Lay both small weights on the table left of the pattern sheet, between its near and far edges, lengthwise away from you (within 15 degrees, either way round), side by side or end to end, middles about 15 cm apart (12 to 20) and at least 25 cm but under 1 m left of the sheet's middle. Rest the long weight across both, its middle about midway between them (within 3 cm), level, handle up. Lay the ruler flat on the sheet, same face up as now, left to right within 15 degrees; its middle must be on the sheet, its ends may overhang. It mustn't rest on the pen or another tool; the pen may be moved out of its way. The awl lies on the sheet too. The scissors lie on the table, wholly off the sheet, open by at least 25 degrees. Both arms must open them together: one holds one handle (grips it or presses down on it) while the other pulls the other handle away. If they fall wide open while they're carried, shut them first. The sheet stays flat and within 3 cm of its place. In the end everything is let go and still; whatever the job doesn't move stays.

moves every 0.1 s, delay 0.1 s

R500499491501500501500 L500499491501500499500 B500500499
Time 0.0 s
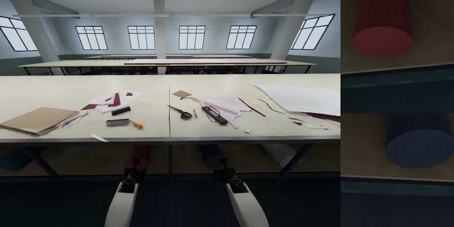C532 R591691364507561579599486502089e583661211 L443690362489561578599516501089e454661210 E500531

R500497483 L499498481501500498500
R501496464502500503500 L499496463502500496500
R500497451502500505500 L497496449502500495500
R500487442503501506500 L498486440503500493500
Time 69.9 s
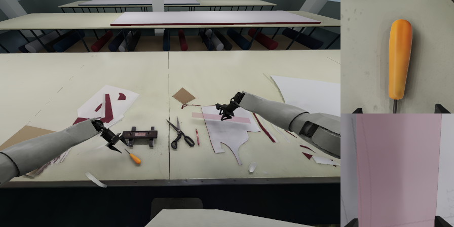C552 R598679381472596498509504600052e632585283 L423673314560570462447499415051e363579245 E500551

R500501512502491500490
R502511516e479516507
R500515513e479520505
R497522503
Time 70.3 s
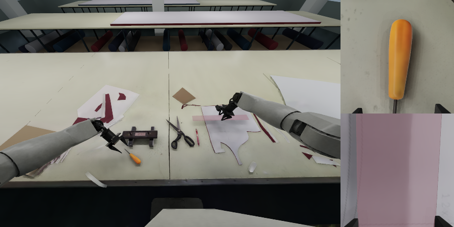C552 R600683384473596497497502600052e626588286 L423673314560570462447499415051e363579245 E500551

R497520499
R497511504
R498499508
R498495508
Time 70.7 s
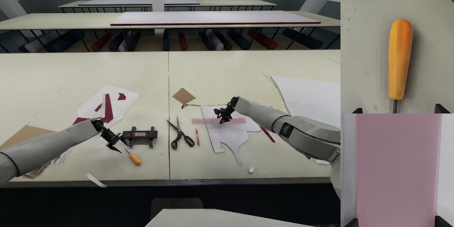C552 R599691383473596495497504600052e622593287 L423673314560570462447499415051e363579245 E500551

R499494506
R498494506
R498494506
R499494505
R499495504
R500496503
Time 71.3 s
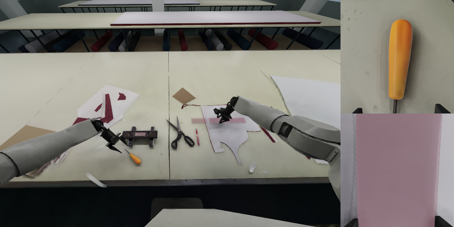C552 R599691383473596496497503600052e621593287 L423673314560570462447499415051e363579245 E500551

R501498501
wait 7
R500499500500500500514
R500499500500500500510
R500499500500500500507
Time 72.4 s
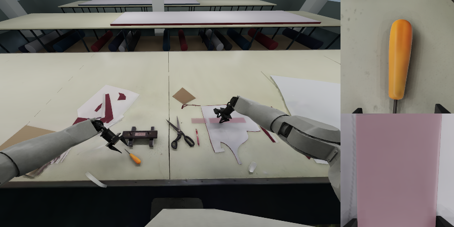C552 R599691383473596496497503600058e621593287 L423673314560570462447499415051e363579245 E500551

hold
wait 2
R502491500 L504502497501501500500
R503482500 L509506494501502501500
R515471498500501500500 L518514488500504501500
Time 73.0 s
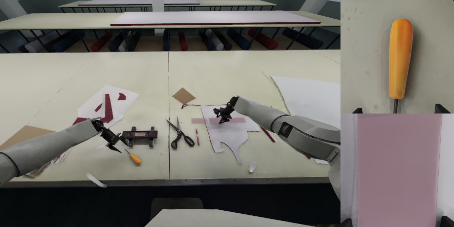C552 R598690383473596496496503600062e622593287 L424673313560571462447500415051e363579245 E500551

R528464495 L526518483499505500500
R545468487501505500500 L532522481499506500500
R557476479501507499500 L534524480500506500500
R565483473500507499500 L528522484500503500500
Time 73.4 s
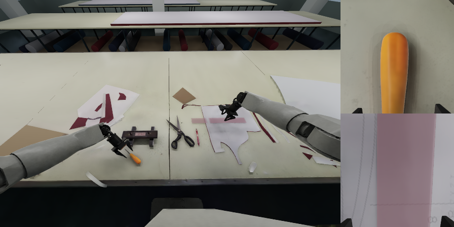C552 R607678381472596498498502600062e633586281 L432681307556572459441499419051e365583246 E500551

R566486470500507499500 L522520486
R561486471500507500500e533491464 L514515489
R559487470500506500500e530492464 L510511492
R560489469500506499505 L506505496
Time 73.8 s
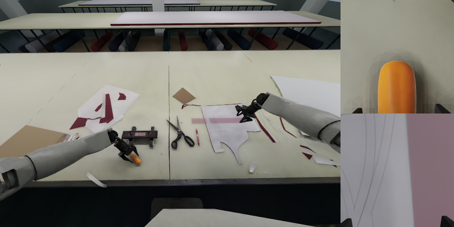C552 R631671372473596502508500600062e647581269 L439688302556571458440499420051e367586248 E500551

R559489468499506499505 L503501499
R560487469500506499500 L502499501500500500460
R560485471500506499500 L501499501500500500460
R560485471500507499500 L501499500500500500464
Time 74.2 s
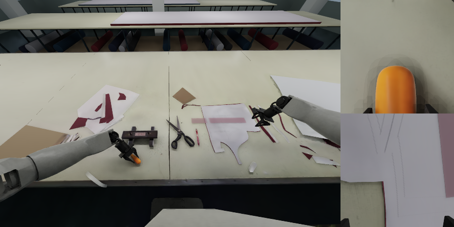C552 R653667360474597504515500599065e656577257 L440689302556571458440499420031e367587248 E500551

R558485471500507500500 L501499500500500500475
R553487473500506500500 L501499500500500500475
R549488476500505499500 L500499500500500500475
R534491483500504500500
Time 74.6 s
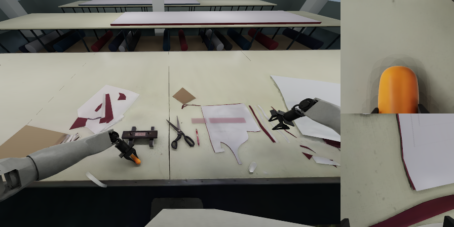C552 R674662351475597506522499597065e661573249 L440689302556571457440499420026e367587248 E500551

R522494488e504500490
R509497494e501503494
R502503495 Le501503497
R500505494 Le501503497
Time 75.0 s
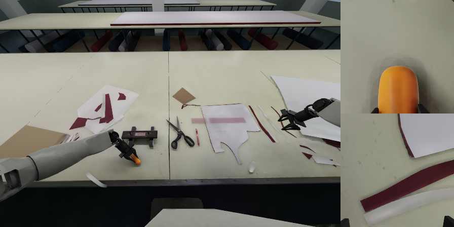C552 R682658348475596509526498597065e663572245 L440689302556571458440499420026e367587248 E500551

R500502496 L500501497
L500500498
hold
hold
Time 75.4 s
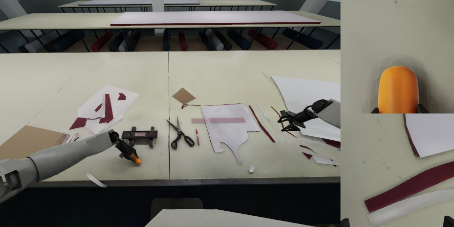C552 R682659347475596508525499597065e663573245 L441689302556571458440500420026e367588247 E500551

hold
hold
L499491500
L500482500
L504464502
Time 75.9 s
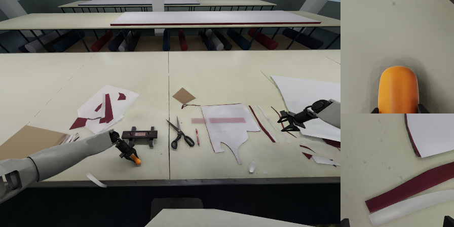C552 R682659347475596508525499597065e663573245 L441689301555571457439498420026e367587247 E500551

L503451506
L516444515502494499490
L529444521502490499490
L544457522502486499490
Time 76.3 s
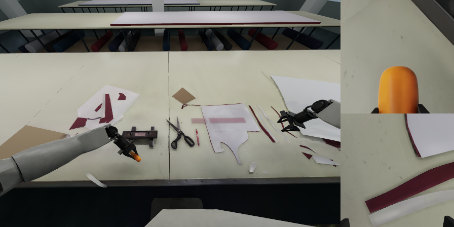C552 R682659347475596508525499597065e663573245 L446672303557571459443497418026e364582245 E500551

L553468524501483499490
L558478525501482499490
L561483525501482498490
L563486525500483498490
